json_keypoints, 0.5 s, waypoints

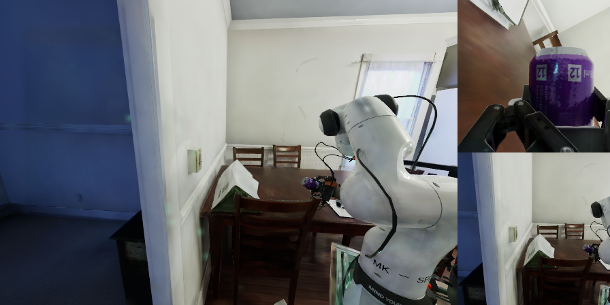R 620 240 155, 44 89 -10, 47 -13 87, 64. Camera -464 152 570, 80 55 -22, 57 -82 2
{"arm": {"points": [566.9, 132.6, 167.3, 600.2, 245.1, 118.4, 639.7, 234.0, 191.4]}}

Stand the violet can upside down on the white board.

{"arm": {"points": [570.8, 121.9, 172.4, 606.7, 238.0, 161.7, 645.7, 217.6, 161.0]}}
